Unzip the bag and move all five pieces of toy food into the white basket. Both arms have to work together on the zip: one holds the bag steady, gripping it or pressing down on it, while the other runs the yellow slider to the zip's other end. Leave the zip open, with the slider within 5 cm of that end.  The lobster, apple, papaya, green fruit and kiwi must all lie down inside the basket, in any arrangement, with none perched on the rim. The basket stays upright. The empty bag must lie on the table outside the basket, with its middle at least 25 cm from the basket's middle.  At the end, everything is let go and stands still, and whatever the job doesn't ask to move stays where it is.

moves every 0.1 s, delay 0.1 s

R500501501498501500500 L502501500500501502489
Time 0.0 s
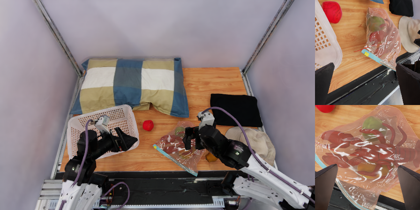C560 R537699322468566568595518527092 L467693317563539567568431476092

R500502501497502500500 L504502500500502504489
R500503502492505500495 L509506500499504508480
R499503504489508501495 L513507500499505512488
R499502506485512502494 L516508502500507516480
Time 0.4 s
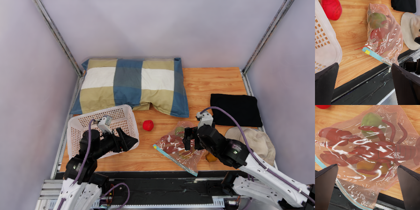C560 R537701321470570565595517526090 L469696317563543564570433476074

R499501507483514503500 L517504504502507519488
R499502506481516503500 L517499507504507520480
R500503504479516503500 L517498508505507521487
R500504503479516503500 L516500508505507521479
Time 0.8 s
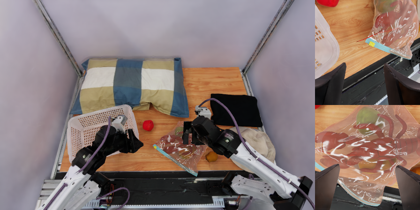C560 R537703324478580556598519510086 L476702315561558553578445471052

R500504502478517503500 L516501508505507521487
R500505501478517503494 L516501508504508521480
R500505501478517503494 L517500508504508521488
R500505500478517502493 L517500508504508521480
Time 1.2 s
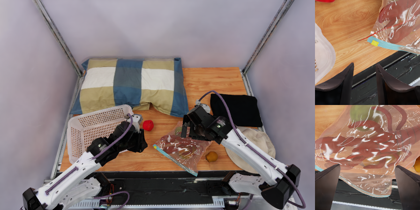C560 R537706326485590541598520491083 L483707315551573546585463463028

R500504500478516502500 L517500506504509520488
R500503499478516502500 L516499506504509519480
R501503498480514502500 L514499506503508517488
R501502497483513501500 L511498505503507515494
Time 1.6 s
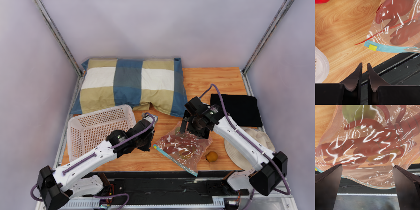C560 R537708328490597524595517473078 L489711316540583540587480454003

R501501496484511501495 L508496504503505512500
R500500497486511501495 L506494504503505510500
R501500498487510501500 L506493504503504509500
R502500498488510500500 L506493505503504508500
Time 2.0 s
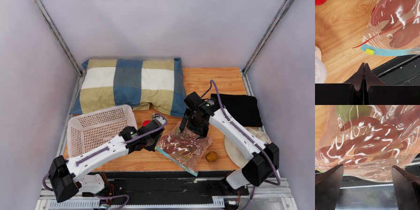C560 R536710329491599511592513462074 L492713316531588537586491450000

R501500499486510500500 L506493504503504507500
R501500499485511500500 L505493504503504506500
R501500499486511500500 L503491503503503504500
R502500496487509500500 L502490504503502502500
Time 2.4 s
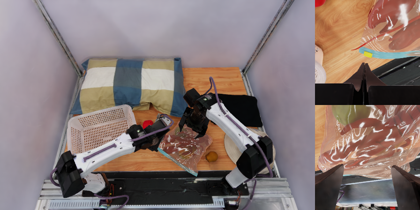C560 R536711330491600502589509454074 L494714316526590535585496447000

R502497495491507500500 L501489504503501501500
R502496495494505500500 L502489504503501501500
R502495496496504500500 L502488504503501500500
R503496496496503500500 L502489504503501500500
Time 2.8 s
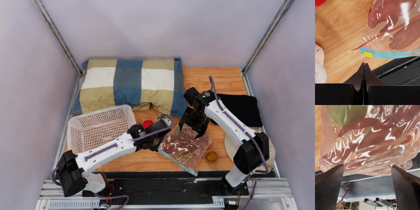C560 R536712330491600496586505450074 L494714316525590535584498446000

R503496497497503500500 L502491503503501500500
R503497498497502500500 L501494502
R502498498 L500497500
hold
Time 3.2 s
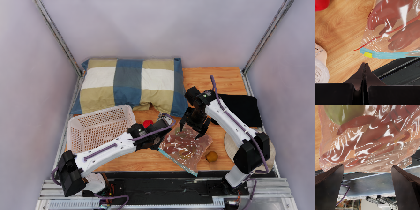C560 R537711329491599494585505448074 L494712317525589537584499445000

hold
hold
hold
hold
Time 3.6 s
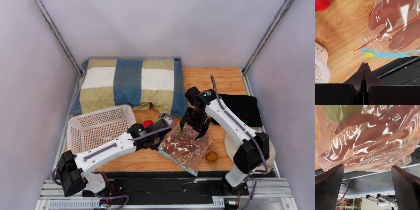C560 R537711329491599492585504447074 L494712317525590537584500445000

R500506501 L501502500
R501511501 L502504500
R503520501501499500500 L503507500
R504529500 L504510501
R504530500500498499500 L505514501500499500500
R502527502501497499500 L505517501
R503527503501497497500 L504518500500498500500
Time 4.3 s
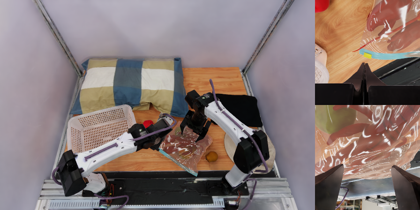C560 R538718328492599490585501447074 L495712318525589537583500445000

R505530500499497495500 L501519499
R506529498498497494500 L500518499
R508531497497496492500 L499518498
R509533496496496491500 L498518497
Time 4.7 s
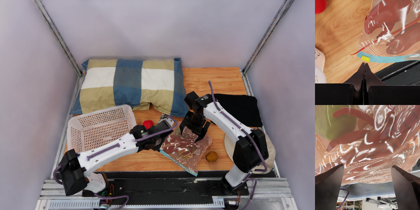C560 R538721328492599490585501447073 L496715318525589538583500445000

R510533496496496491500 L497517497
R511533496497497490500 L497516496
R511533496497497490500 L497515496499497499500
R511533496497497490500 L498513497499497499500
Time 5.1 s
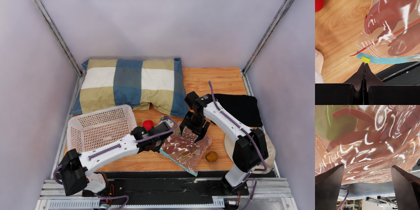C560 R538721328491599489585502447073 L495718317524589537583501445000

R511533496497497490500 L497513496
R511533496497497490500 L497512496
R511533496497497490500 L496513496
R511533496497497490500 L496512496
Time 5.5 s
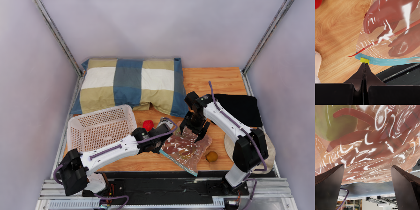C560 R538721328491599489585502447073 L495720316524590537583501445000

R511533496497497490500 L498508497
R511533496497497490500 L498506498500498498500
R511533496497497490500 L498504498500498498500
R511533496497497490500 L498504498
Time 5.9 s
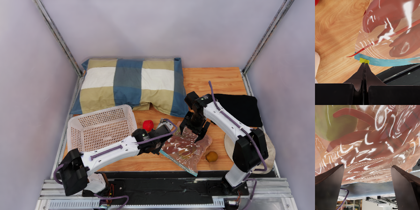C560 R538721328491599489585502447073 L495721316523590537583501445000

R511533496497497490500 L497504498
R511533496497497490500 L497504498
R511533496497497490500 L497503499
R511533496497497490500 L499502499
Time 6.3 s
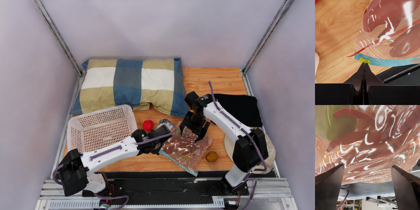C560 R538721328491599489585502447073 L494722315524590537584500446000

R511533496497497490500 L500502500
R511533496497497490500
R511533496497497490500
R511533496498497492500
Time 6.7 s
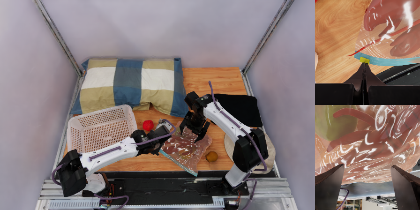C560 R538721328491599489585502447073 L494722315524590537584500446000

R511533496499497493500
R511532497501497495500
R510531498502497496500
R510530498501497494500
R510530498500497493500
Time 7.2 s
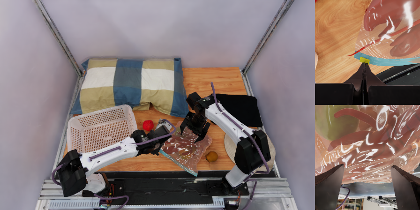C560 R537721328487599491584507446073 L494722315524590537585499447000

R511531497499497491500
R511531497498497491500
R511531497498497490500
R511531497498497490500
R511531497498497490500
R511531497498497490500
R511531497498497490500
R511531497498497490500 L500501500
R511530497498497490500 L500502500
R511531497498496490500 L500502501
R511531497498497490500 L504504499
R511531497498497490500 L508504496
R511531497498497490500 L518506491
R511530497498497490500 L527508487
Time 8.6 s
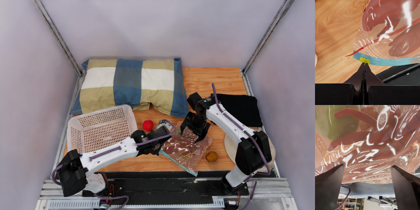C560 R537722328486599492584508446073 L495722315525589537584499446000

R511531497498497490500 L532509484
R511531497498496490500 L533509485
R511531497498496490500 L532509486501496501500
R511531497498497490500 L531509488501495502500
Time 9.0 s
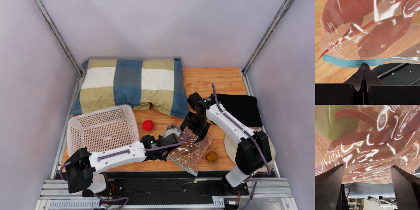C560 R537722328486599492584508446073 L505724308527589535582498443000

R511531497498497490500 L530509488502495502500
R511530497498497490500 L530509489502495502500
R511530497498497490500 L528508490503495503500
R511531497498497490500 L528508490503494503500
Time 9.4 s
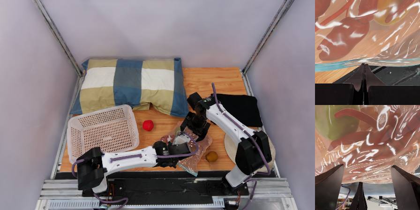C560 R537722328486599492584508446073 L516726301529590534581496442000

R511530497498497490500 L528508490503494503500
R511530497498497490500 L527508491503494503500
R511531497498497490500 L526508491504494503500
R511531497498497490500 L526508492504494504500
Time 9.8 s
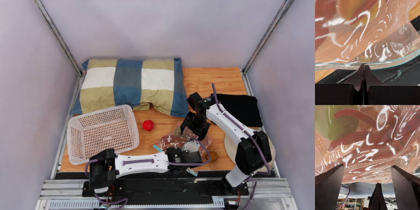C560 R537722328485599492584508446073 L526727294529590533581495442000

R511530497498497490500 L526509492504495504500
R511530496498497490500 L524509493504495504500
R511531496498497490500 L516507498505495504500
R511531496498497490500 L512507501505495504500
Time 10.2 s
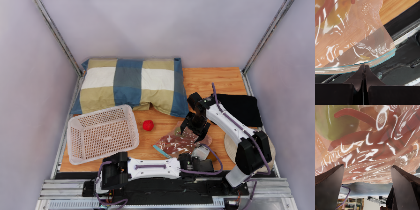C560 R537722328485599492584508446073 L536729288529590533582495442000

R511530496498497490500 L509507503505495504500
R511530496498497490500 L508507504505495505500
R512531497498497490500 L507508504505496505500
R512530496498497490500 L505507505505496505500
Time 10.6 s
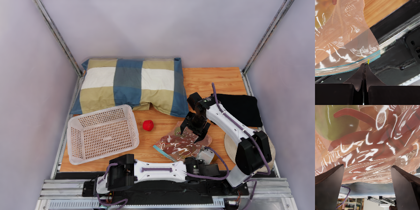C560 R537722328485599492584508446073 L540730285529590533582494443000

R512530496498497490500 L503508507505496505500
R512530496498497490500 L502508508505496505500
R512531496498497490500 L502508508505496505500
R512530496498497490500 L502508508505496505500
